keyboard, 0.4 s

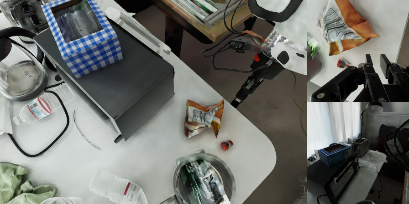R 246 538 269, -33 88 -34, 62 47 62, 20. Camera 610, -1 89 45, 100 2 0

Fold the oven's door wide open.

> a3 f11
